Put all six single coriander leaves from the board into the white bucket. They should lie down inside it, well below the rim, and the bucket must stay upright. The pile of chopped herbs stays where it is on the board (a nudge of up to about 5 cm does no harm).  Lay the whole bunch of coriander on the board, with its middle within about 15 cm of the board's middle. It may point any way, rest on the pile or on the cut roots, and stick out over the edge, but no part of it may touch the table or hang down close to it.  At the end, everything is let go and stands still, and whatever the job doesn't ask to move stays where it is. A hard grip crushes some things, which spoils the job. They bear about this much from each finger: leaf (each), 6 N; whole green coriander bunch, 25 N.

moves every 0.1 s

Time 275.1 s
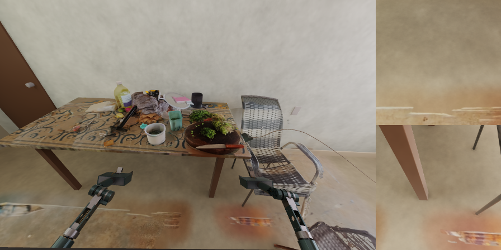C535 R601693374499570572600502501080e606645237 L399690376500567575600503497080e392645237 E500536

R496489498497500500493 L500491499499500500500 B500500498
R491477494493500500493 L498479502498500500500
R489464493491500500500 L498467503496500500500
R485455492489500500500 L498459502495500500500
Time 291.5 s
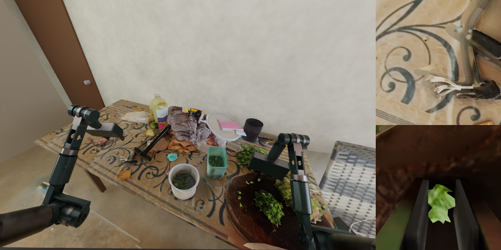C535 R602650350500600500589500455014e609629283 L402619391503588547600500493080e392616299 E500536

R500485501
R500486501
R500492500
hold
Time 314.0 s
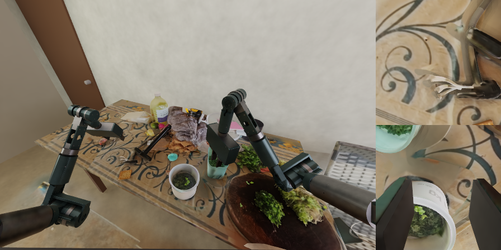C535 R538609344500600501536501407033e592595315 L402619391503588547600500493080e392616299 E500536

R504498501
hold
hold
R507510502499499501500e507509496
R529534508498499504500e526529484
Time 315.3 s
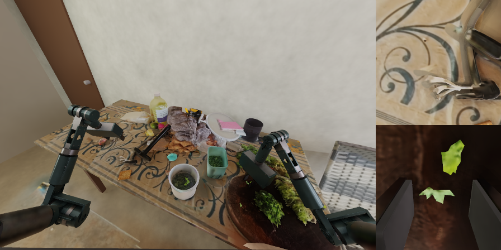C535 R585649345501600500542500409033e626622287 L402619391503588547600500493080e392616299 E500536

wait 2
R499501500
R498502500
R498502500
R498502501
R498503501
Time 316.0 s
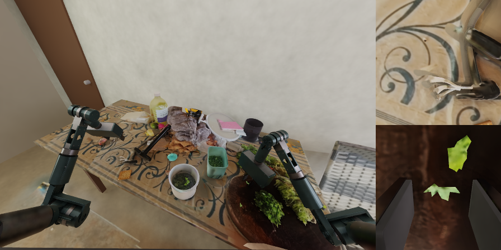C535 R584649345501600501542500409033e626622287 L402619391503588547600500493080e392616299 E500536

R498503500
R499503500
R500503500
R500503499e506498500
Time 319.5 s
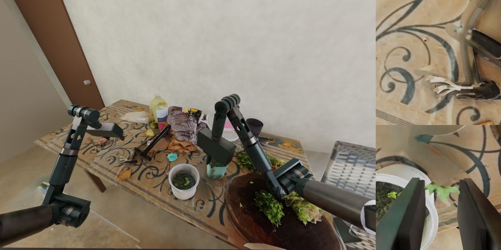C535 R530613344500600501568500427018e585598312 L402619391503588547600500493080e392616299 E500536

R480487500500496500500e489483507
R495496499e501494504
hold
hold
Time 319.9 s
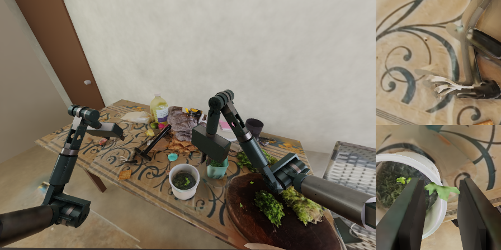C535 R526610344499600501571501429018e581595313 L402619391503588547600500493080e392616299 E500536

hold
R491510502500498500500e496503497
R469534504499495501500e485510490
R449560502498491501500e475516481
R442574496499487500500e470518476
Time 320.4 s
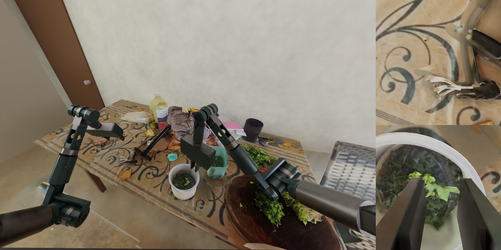C535 R511629346499600501577501436018e575599308 L402619391503588547600500493080e392616299 E500536

R450570491500487499500e472516476
R469547490499491499500e482510484
R488518493499496499500e492503494
R498503498
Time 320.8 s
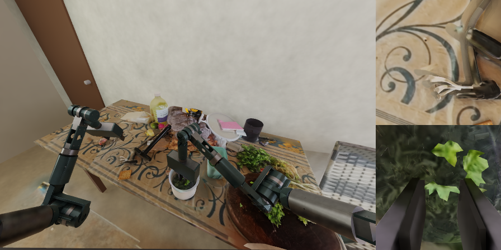C535 R501645343501600500583499445018e568603302 L402619391503588547600500493080e392616299 E500536

hold
hold
hold
R500499500500500500515
R499498500500500500515
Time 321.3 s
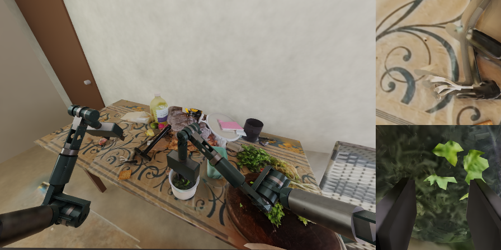C535 R501645344501600500583499445031e569602303 L402619391503588547600500493080e392616299 E500536

R504488501500499500500
R509479501500497500500e512490514
R515469502501495501500e518486518
R522461503501494500500
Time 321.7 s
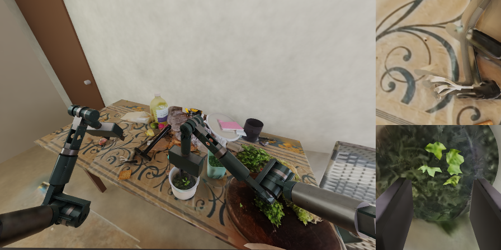C535 R505634343500600500587500450033e573599308 L402619391503588547600500493080e392616299 E500536

R529465503501493500500
R535471503501493500500
R538474503500494500500
R539474503500494500500e532491514
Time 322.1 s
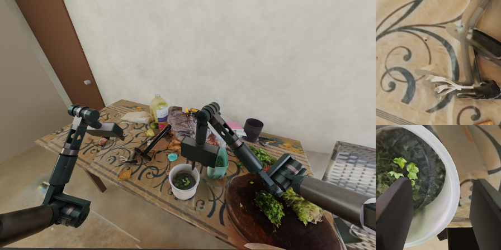C535 R519621344500600500592500460033e583596312 L402619391503588547600500493080e392616299 E500536

R540475503501493500500e533490513
R541475504501493500500
R536477503500495500500
R533479502501495500500
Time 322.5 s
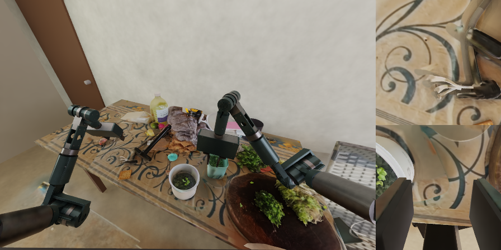C535 R536610344499600500595501469033e594592317 L402619391503588547600500493080e392616299 E500536

R518489501501497500500
R505498501
hold
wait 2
R503503501500499500500e503502499
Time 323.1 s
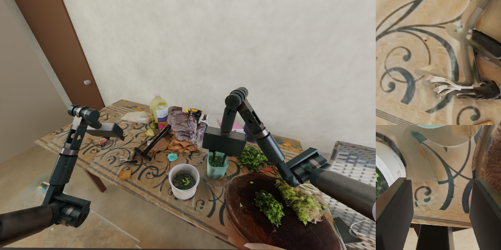C535 R539608345500600501595501470033e597592317 L402619391503588547600500493080e392616299 E500536

R511511504499497501500e512508497
R521522508499493502500e524515492
R533533509499491502500e536521487
R543540508499489502500e544524481
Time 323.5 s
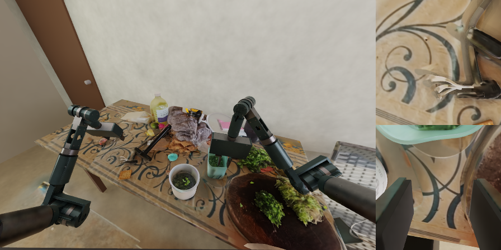C535 R550619348497600500599503483033e609598313 L402619391503588547600500493080e392616299 E500536

R550544506499487501500e549524476
R555545502500486500500e551522472
R558544498501486499500e552519468
R557541494500486498500e549514467
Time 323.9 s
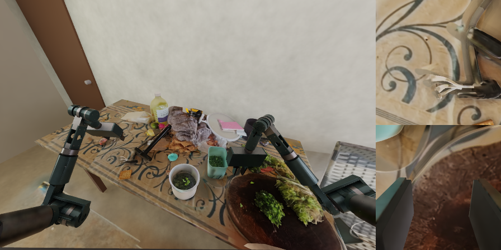C535 R572638349496600500600504506033e630607301 L402619391503588547600500493080e392616299 E500536

R552535492500486497500e543508469
R544527491501488497500e536504473
R534519492501491498500e527502478
R521511495500495498500e515501487
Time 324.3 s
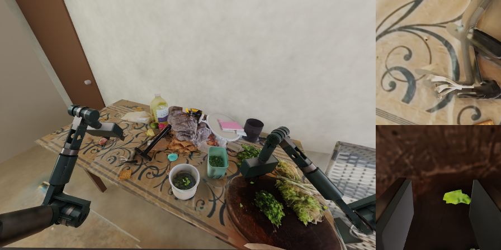C535 R589648346500600500597500523033e644609291 L402619391503588547600500493080e392616299 E500536

R508505497e505500496
hold
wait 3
R500501500
R500502499
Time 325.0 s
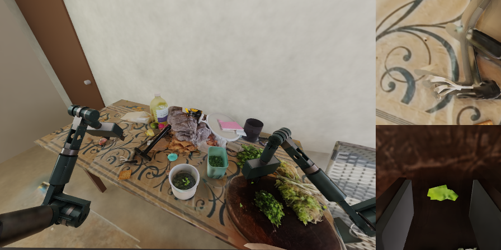C535 R591649345500600501597499523033e645609290 L402619391503588547600500493080e392616299 E500536

R501502499
R500503500
R500504499
R500502499
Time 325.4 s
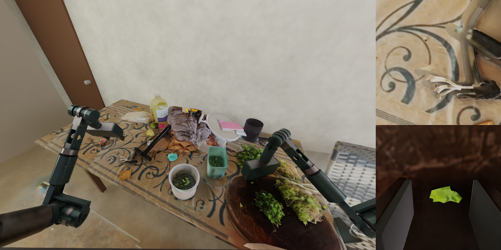C535 R590650345500600501597500523033e645609289 L402619391503588547600500493080e392616299 E500536

R501502500
R501503500
R500503500
R500503500e504496501
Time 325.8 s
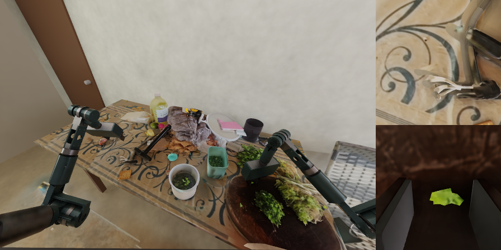C535 R590651345500600501597500524033e646610289 L402619391503588547600500493080e392616299 E500536

R500503500e505496500
R501503500
R500503500
R500503500
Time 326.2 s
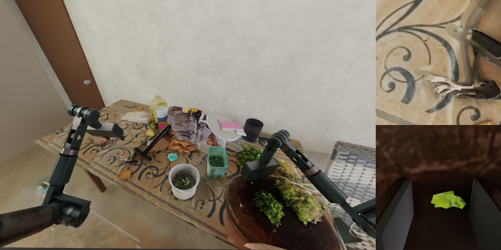C535 R590651345500600501597500524033e647609289 L402619391503588547600500493080e392616299 E500536

R500500500
R500500500
R500500500
R500499500
hold
R500500500500500500483
R500500500500500500483
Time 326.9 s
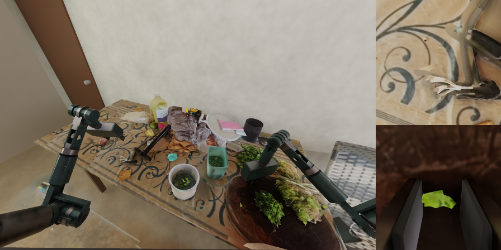C535 R590651345500600501597500524022e647609289 L402619391503588547600500493080e392616299 E500536

R501500500500500500495
hold
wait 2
R492488500
R484475500
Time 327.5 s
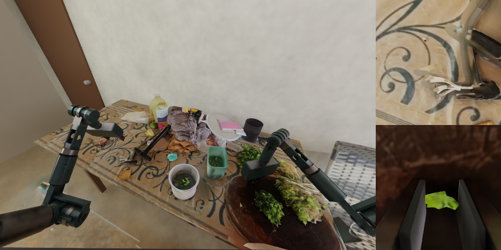C535 R589648345501600500597499523018e644608291 L402619391503588547600500493080e392616299 E500536

R470470501500497500500
R458469501501494500500
R453469501501493501500
R453469500500494501500
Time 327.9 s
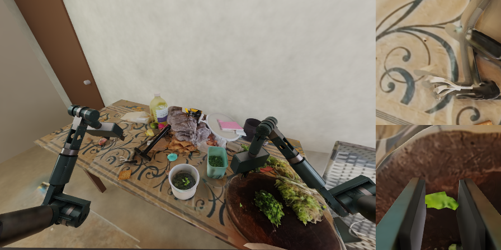C535 R571635345500600501595500531018e631605302 L402619391503588547600500493080e392616299 E500536

R453470500500494500500
R452470500501493500500
R452469500501494501500
R453470500500494501500
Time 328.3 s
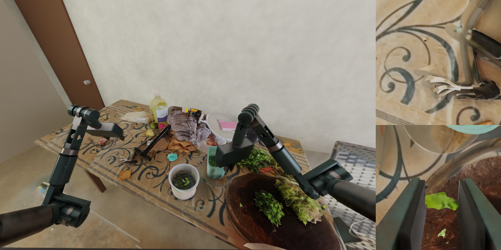C535 R551622345500600501592500539018e613598312 L402619391503588547600500493080e392616299 E500536

R453470500500494500500
R452469500500493500500
R457472500500494501500
R462475499501495501500
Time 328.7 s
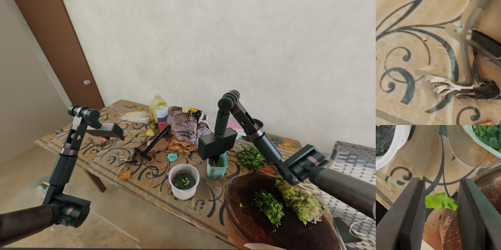C535 R532610345499600501588500547018e596590318 L402619391503588547600500493080e392616299 E500536

R479487499501497500500
R495497500
hold
hold
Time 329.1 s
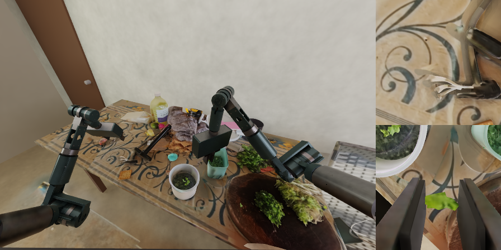C535 R528607344499600501587500549018e590587318 L402619391503588547600500493080e392616299 E500536

hold
R492508500499499500500e494504497
R474530502499497501500e482515490
R455554500499495501500e468527480
R445568494498493500500e459531472
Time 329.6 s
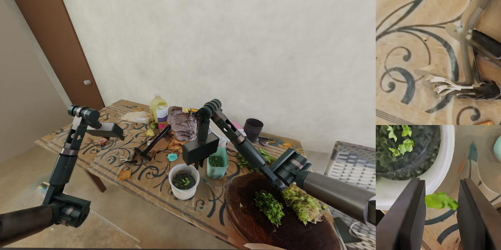C535 R516624346499600501585500553018e583594313 L402619391503588547600500493080e392616299 E500536

R444570487499491500500e458529468
R455558483500491499500e465523470
R472535486500493499500e477513480
R488513492e491505492
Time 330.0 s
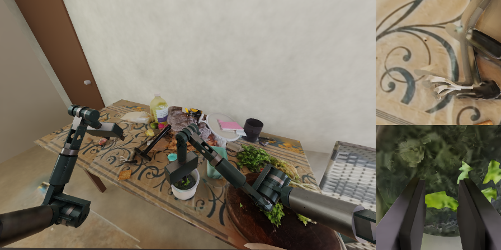C535 R499645340500600501578499562018e570602303 L402619391503588547600500493080e392616299 E500536

R497502498
hold
hold
hold
R500499500500500500515
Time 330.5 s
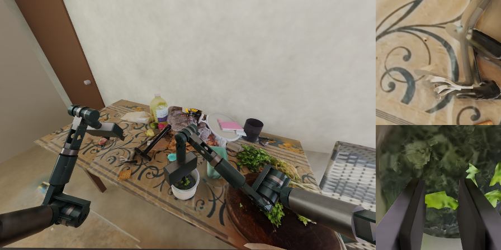C535 R499645340500600501578499563023e569602303 L402619391503588547600500493080e392616299 E500536

R500499500500500500515
R503490499500498500500
R507482498500496500500e510491512
R511472499500494501500e514487516
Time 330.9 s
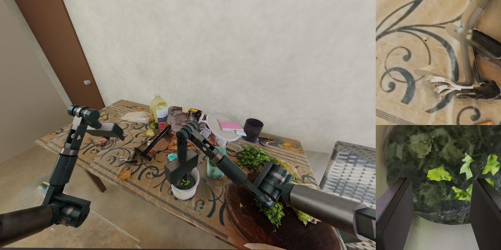C535 R501639339500600500575500566033e571600306 L402619391503588547600500493080e392616299 E500536

R516465500500493500500
R523468498501492500500
R528472497501491500500
R529477497500492500500e525493513
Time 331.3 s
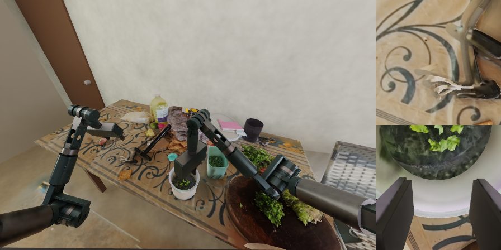C535 R511626338499600500566500575033e578597310 L402619391503588547600500493080e392616299 E500536

R528481497500493500500e526493512
R517490500501497500500
R504498501
hold
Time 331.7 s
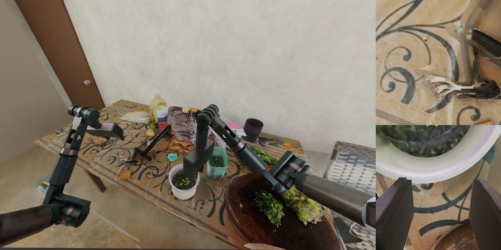C535 R518622338500600500563500578033e586596313 L402619391503588547600500493080e392616299 E500536

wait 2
R505503500500499500500e505503499
R520513500499496501500e521513496
R539525497499492502500e541525490
R555533491500490502500e557533482
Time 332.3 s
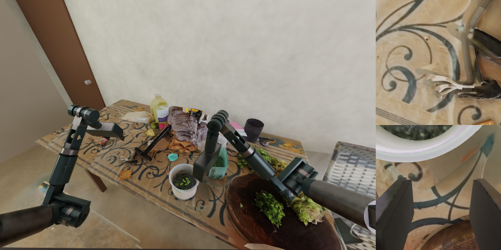C535 R528629336497600500555502584033e597603310 L402619391503588547600500493080e392616299 E500536

R565537482501487501500e567534474
R569538473501485500500e571530466
R567534467500485498500e568523462
R561527463500486497500e560514463
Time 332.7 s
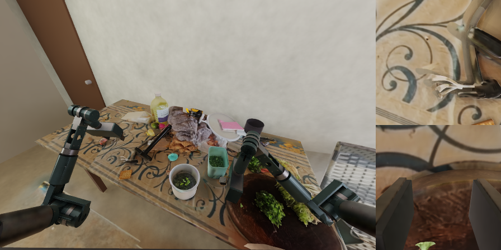C535 R556643324498600500534500594033e624614297 L402619391503588547600500493080e392616299 E500536

R546518468500488497500e546507469
R528511479500492498500e527503481
R511505492e511501492
R503501499
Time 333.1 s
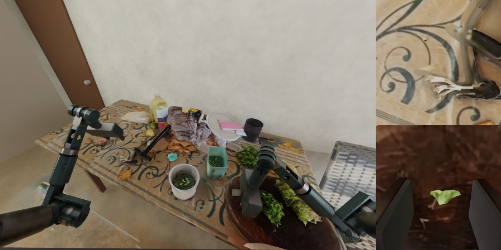C535 R566647317500600500525500597033e635616289 L402619391503588547600500493080e392616299 E500536

hold
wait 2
R501502500
R501503500
R501502501
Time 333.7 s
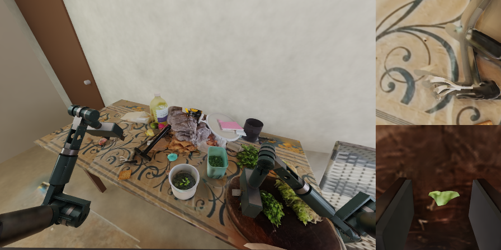C535 R566648317499600500524500597033e636615289 L402619391503588547600500493080e392616299 E500536

R501502501e506493505
R502503500500499499500e508491505
R503502501
R501502501
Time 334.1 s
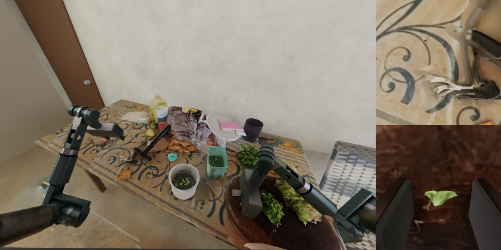C535 R567648317500600501524499597033e638613290 L402619391503588547600500493080e392616299 E500536

R500503500
R500503499
R500503499e508492504
R500503500e509490505
